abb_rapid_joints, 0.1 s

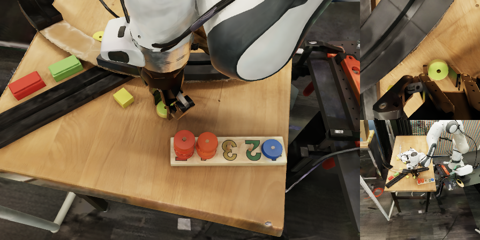R joints 2 26 7 -126 -6 154 -27, 550 89 17, 1 0 -100, -64 77 -1, 36. Camera 519 388 544, 0 -46 -89, -100 -1 0
MoveAbsJ [2.1,26.4,6.6,-126.1,-5.6,153.8,-27.0], vmax, fine, tool0;
g_MoveTo 36.3;

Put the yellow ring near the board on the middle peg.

MoveAbsJ [1.6,21.4,7.4,-126.8,-4.3,149.2,-27.1], vmax, fine, tool0;
g_MoveTo 20.1;
